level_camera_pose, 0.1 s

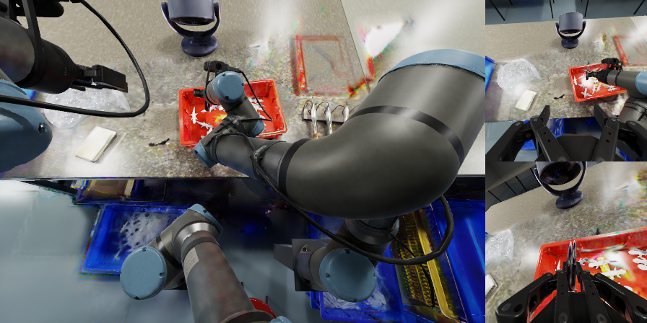R -140 619 530, -33 75 57, 94 32 12, 22. L -297 325 303, 1 86 50, 100 1 -4, 88. Camera 753, 0 93 37, 100 0 0
R465655383467575557594532512022 L426581326501586550600501496088

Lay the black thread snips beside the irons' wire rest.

R489656397479582554594531489000
